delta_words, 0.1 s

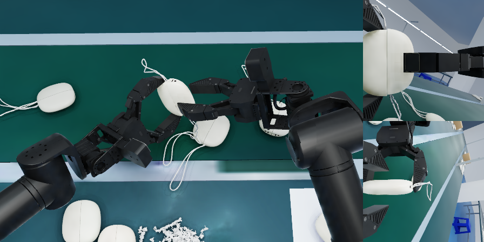R 11 685 456, -85 42 32, 41 15 90, 60. L -20 707 486, 67 0 75, 33 89 -30, 101. Camera 861, 0 87 50, 100 0 0

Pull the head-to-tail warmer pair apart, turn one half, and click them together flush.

R left 7 down 3 away 2 tipaway 0 close 1 L right 0 close 41
